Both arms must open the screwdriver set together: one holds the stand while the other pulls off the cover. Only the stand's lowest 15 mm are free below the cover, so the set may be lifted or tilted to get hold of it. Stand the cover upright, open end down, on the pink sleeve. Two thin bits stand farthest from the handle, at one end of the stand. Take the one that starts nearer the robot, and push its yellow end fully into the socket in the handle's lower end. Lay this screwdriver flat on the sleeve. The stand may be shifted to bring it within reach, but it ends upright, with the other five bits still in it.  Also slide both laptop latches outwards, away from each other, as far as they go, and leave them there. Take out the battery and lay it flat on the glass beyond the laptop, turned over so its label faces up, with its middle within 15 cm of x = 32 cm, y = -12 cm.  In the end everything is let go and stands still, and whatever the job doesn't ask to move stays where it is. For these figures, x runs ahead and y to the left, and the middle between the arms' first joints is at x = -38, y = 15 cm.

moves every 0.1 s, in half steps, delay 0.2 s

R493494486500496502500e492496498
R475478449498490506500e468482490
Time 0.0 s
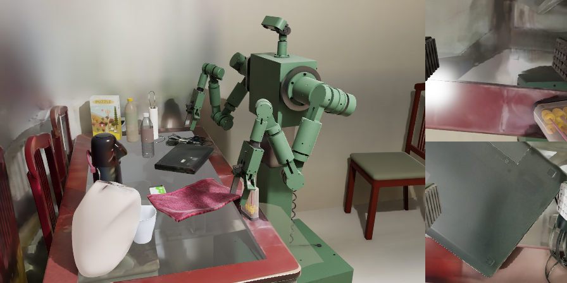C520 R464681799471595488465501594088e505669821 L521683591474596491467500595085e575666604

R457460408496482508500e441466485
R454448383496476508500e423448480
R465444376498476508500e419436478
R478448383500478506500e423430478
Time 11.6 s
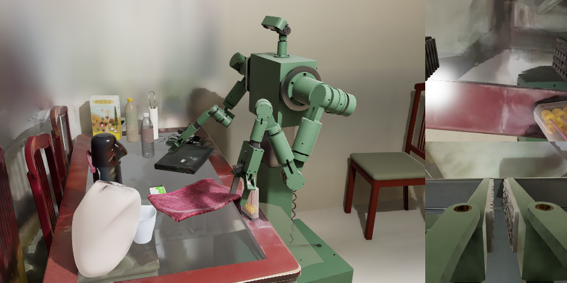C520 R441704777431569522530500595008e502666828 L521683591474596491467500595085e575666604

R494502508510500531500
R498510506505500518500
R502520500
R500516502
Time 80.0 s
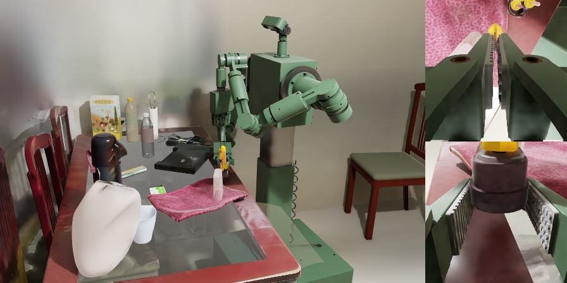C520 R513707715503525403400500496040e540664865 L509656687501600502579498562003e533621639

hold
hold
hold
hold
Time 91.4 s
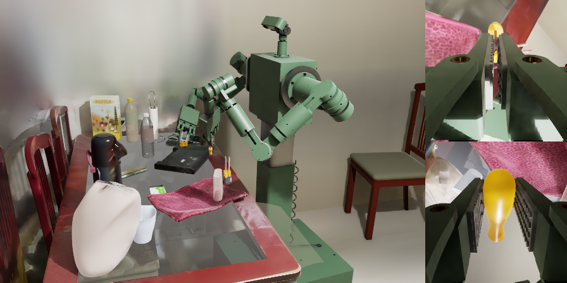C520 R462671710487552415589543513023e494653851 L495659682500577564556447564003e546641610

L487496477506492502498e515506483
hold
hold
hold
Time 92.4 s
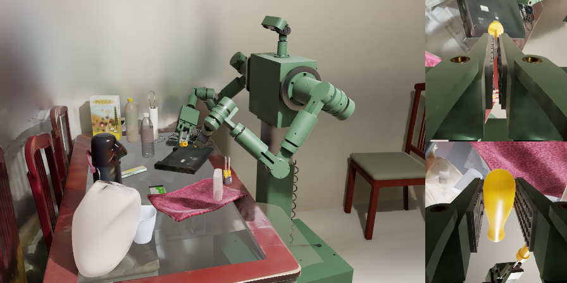C520 R462671710487552415589543513023e494653851 L483654672481545587542423549003e561652598

L496504494
hold
hold
hold
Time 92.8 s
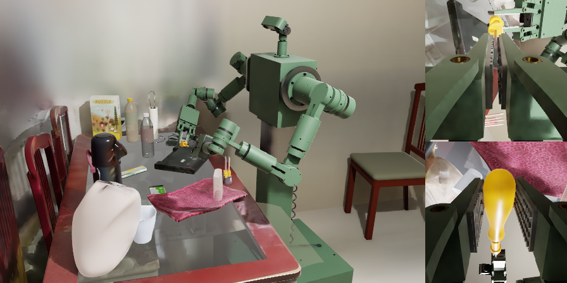C520 R462671710487552415589543513023e494653851 L478655666472531591535415539003e569658596

L498498506498502500498
L495496512494504498498
L495496512494504498498
L496496508496504498498
L496500508
L497502510
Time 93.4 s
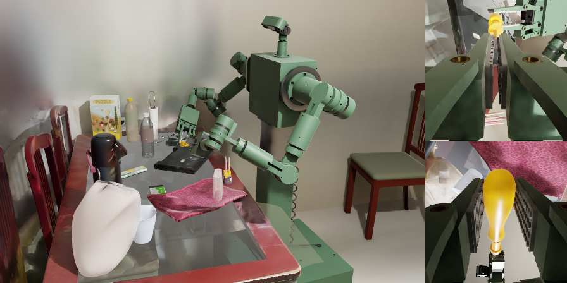C520 R462671710487552415589543513023e494653851 L477655668475534591535416541003e566656596

L500502508
L498502508
L498502504
L500502504
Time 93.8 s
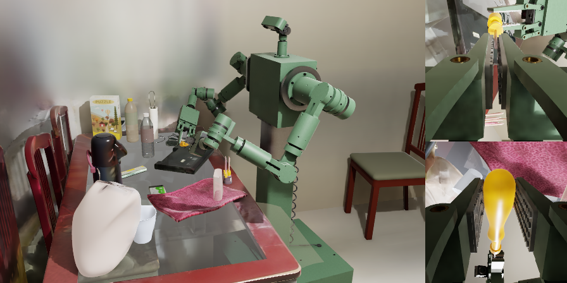C520 R462671710487552415589543513023e494653851 L476655670476535591535416542003e565655597

L500502506
L498502506
L498502504
L500502504
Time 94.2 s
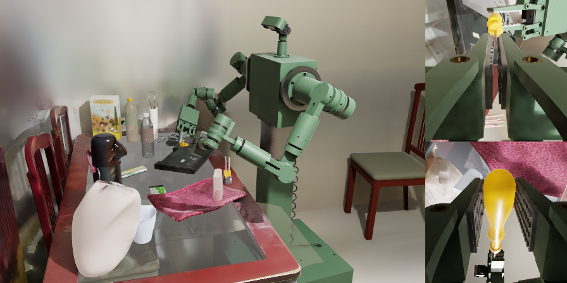C520 R462671710487552415589543513023e494653851 L476656671476535591535416542003e565655597

L500502504
L500502504
L498502504
L498502504
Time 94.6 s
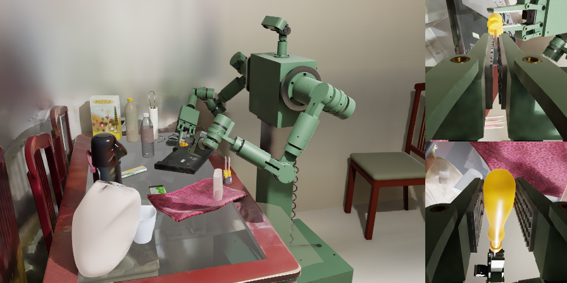C520 R462671710487552415589543513023e494653851 L476656672476535591535416542003e565656598

L500502506
hold
hold
L500500504
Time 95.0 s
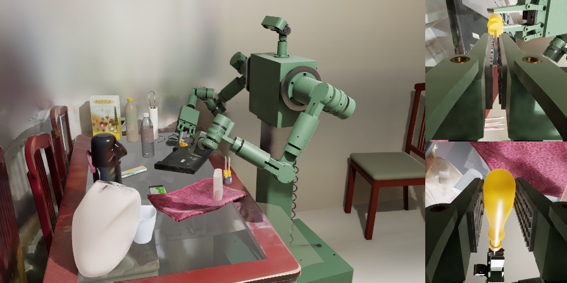C520 R462671710487552415589544513023e494653851 L475656673476535591535416542003e565656598

L500502504
L500502504
hold
hold
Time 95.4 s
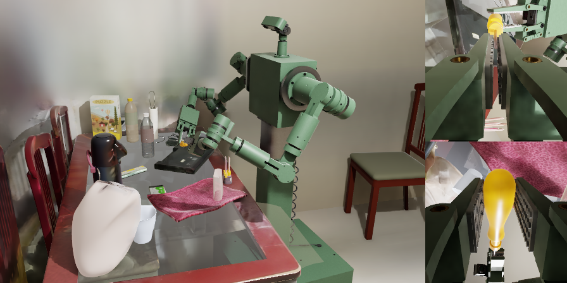C520 R463671710487552415589543513023e494653851 L475657673476535591535416542003e565656599

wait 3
L498502506
L495504512
L495506514
L497504512
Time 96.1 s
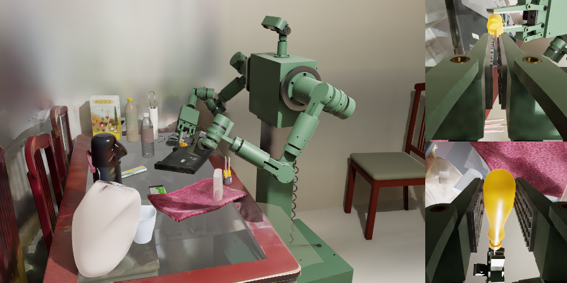C520 R462671710487552415589543513023e494653851 L475657674476535591535416542003e564656599

L497504510
L497504510
L497504510
L498504508
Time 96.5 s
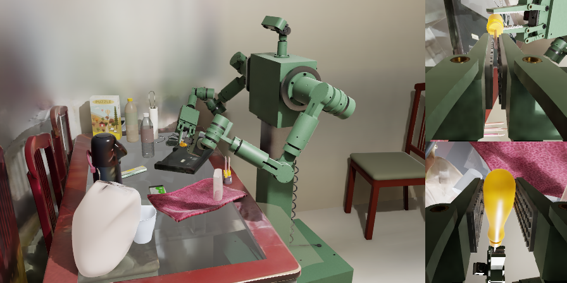C520 R462671710487552415589543513023e494653851 L474658677476535591535416542003e564657601

L498502504
L500500504
L500502506
L498502506
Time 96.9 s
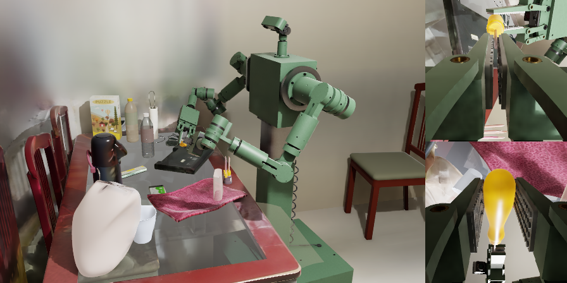C520 R463671709487552415589543513023e494653851 L474658678476535591535416541003e564657602

L498502506
L500502508
L500500506
L500500504
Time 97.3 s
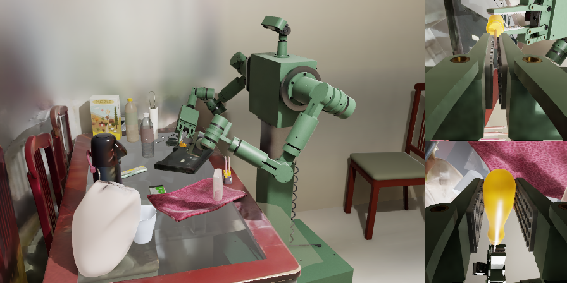C520 R462671710487552416589543513023e494653851 L473659679475535590535416542003e564657602

L500500506
L500500508
L500502508
R502498498 L502502506
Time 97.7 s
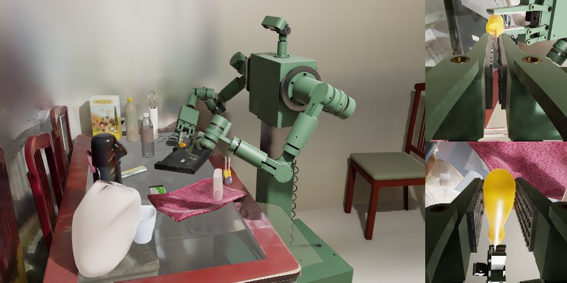C520 R462672710486552416589544513023e494653851 L473659680475535590535416542003e564657603

R502498498 L502500506
R502496498 L500500506
R504496498 L500500504
R504498496 L502498502
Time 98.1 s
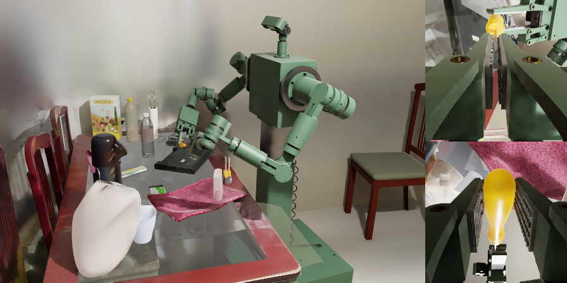C520 R462672710486552416589543513023e494653851 L473660680475535590535416542003e563657603

R502498496 L502498498
R502496498 L502498498
R502498498 L502496498
hold
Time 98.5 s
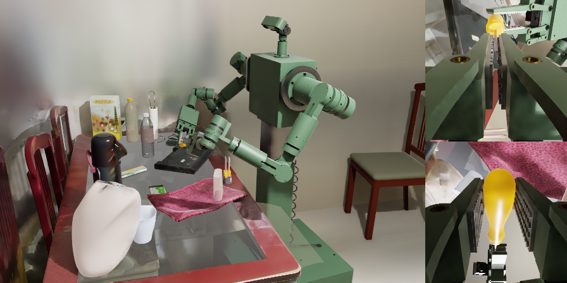C520 R462672710487552416589543513023e494653851 L473660680475535590534416542003e563657603

L500498500500500500526
L500500500500500500526
L500500500500500500522
L500500500500500500507
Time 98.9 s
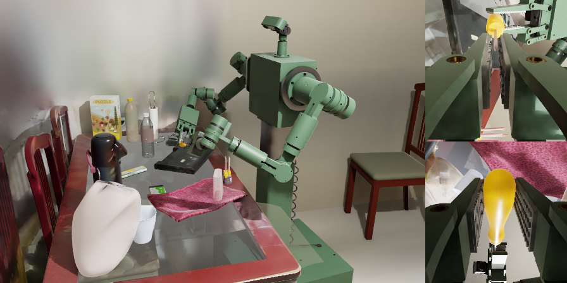C520 R462671710487552415589543513023e494653851 L473659680476535591535416542013e563657603

hold
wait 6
L506480466e501492480
L522432397e503468438
L536392354e505448412
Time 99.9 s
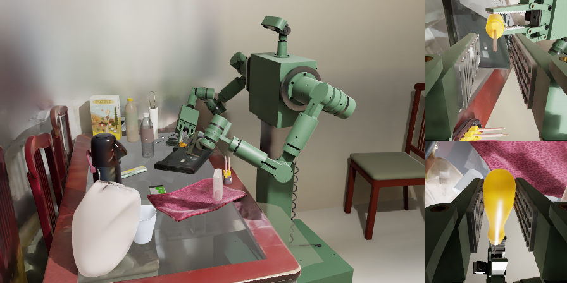C520 R462671710487552415589543513023e494653851 L474658679476535591535416541026e564656601

L530408385e506456430
L511460451e506480470
L501494490
hold
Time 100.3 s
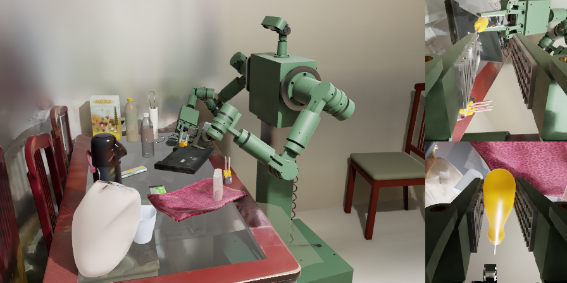C520 R462671710487552415589543513023e494653851 L480641656476535591535416541026e564648588

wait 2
R502506498500500498490e500502496
R507522488505504490490e499508482
R511544477509508482490e496516460
R518558465511512479490e497520446
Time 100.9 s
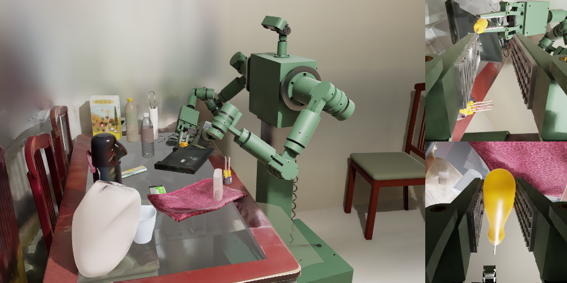C520 R463673709487553416590541512023e494654849 L480641656476535591535416542026e564648588

R526570457515516473490e498524430
R535576452518518471490e500524418
R539576448519522473490e505522410
R543572450519524475490e511518406
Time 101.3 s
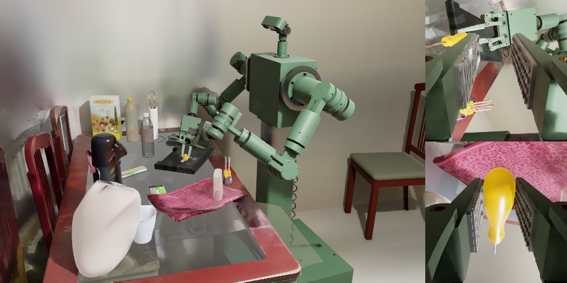C520 R467687702489564424597523506023e494658836 L480641656476535591535416542026e564648588

R547562450519524477490e515514405
R547552452519526481490e517508405
R540538456517526487490e519504413
R538526464515522491490e522500423
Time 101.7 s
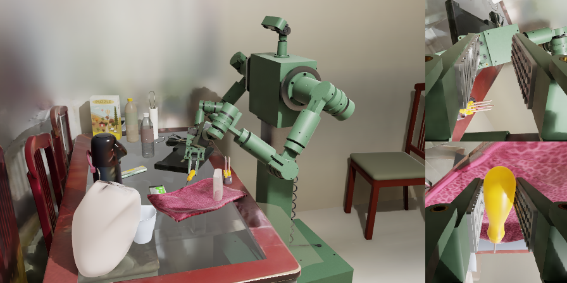C520 R476702691489577437599505488023e496662817 L480641656476535591535416542026e564648588

R532516472510520495490e519498439
R521508479506516496490e514498457
R513504487504508498490e509498472
R504500494e505500490
